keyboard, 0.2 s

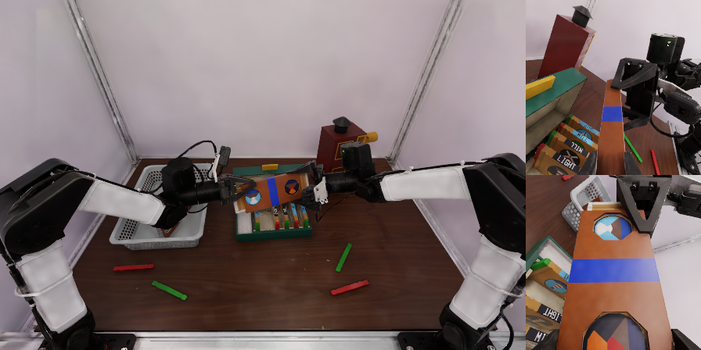R 86 476 526, -94 29 18, -17 -86 47, 79. L -35 451 511, 95 4 31, 29 -49 -82, 21. Camera 659, 0 63 77, 100 0 0

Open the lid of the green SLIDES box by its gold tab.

R> z16 L> x21
